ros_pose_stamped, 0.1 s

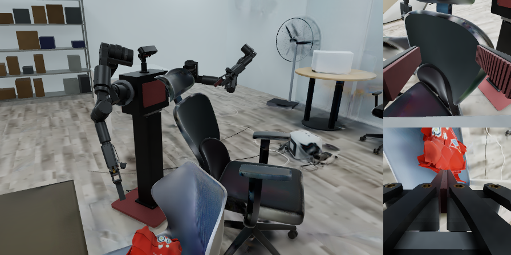R 529 -799 725, 54 -20 -82, 60 -59 54, 0. L 425 170 1007, -29 -83 -47, -87 43 -24, 74. Camera 1330 -1475 1393, -53 78 -34, 83 56 0
right_pose: {position: {x: 0.5292, y: -0.7989, z: 0.7255}, orientation: {x: 0.866, y: 0.399, z: 0.212, w: 0.215}}
right_gripper: {position: 0.0000}
left_pose: {position: {x: 0.4249, y: 0.1699, z: 1.0071}, orientation: {x: 0.397, y: -0.760, z: 0.353, w: 0.373}}
left_gripper: {position: 0.0740}

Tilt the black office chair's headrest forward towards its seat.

right_pose: {position: {x: 0.5298, y: -0.7966, z: 0.7237}, orientation: {x: 0.865, y: 0.401, z: 0.212, w: 0.214}}
left_pose: {position: {x: 0.4174, y: 0.1933, z: 0.9687}, orientation: {x: 0.388, y: -0.765, z: 0.352, w: 0.374}}
left_gripper: {position: 0.0745}
